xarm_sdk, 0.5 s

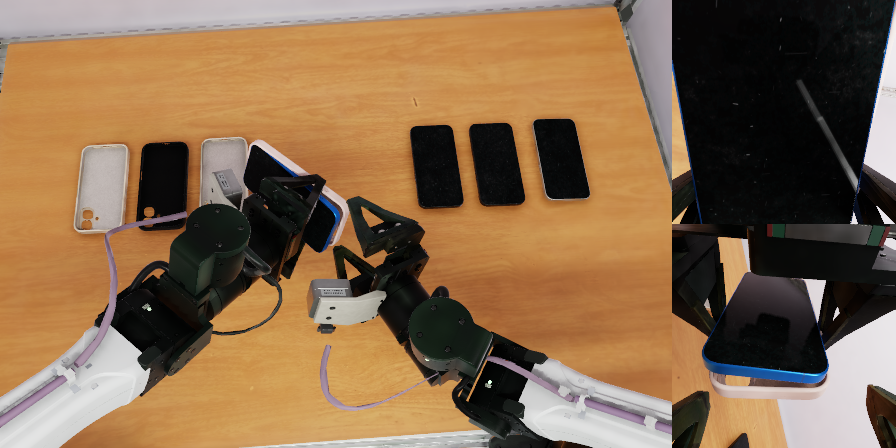R 272 -35 205, 87 47 -16, 28 -21 94, 91. L 315 15 193, 65 -62 -44, 34 -28 90, 75. Camera 58 -6 816, 35 -2 -94, -7 -100 -1
right.set_servo_cartesian([271.9, -34.9, 204.6, 99.5, -18.5, 115.5])
right.set_gripper_position(839)
left.set_servo_cartesian([314.7, 15.5, 192.5, 115.8, 1.6, 47.5])
left.set_gripper_position(692)

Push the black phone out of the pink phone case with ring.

right.set_servo_cartesian([271.6, -34.5, 204.7, 99.6, -19.5, 115.4])
right.set_gripper_position(850)
left.set_servo_cartesian([326.0, 22.3, 202.7, 113.4, -0.2, 50.9])
left.set_gripper_position(556)
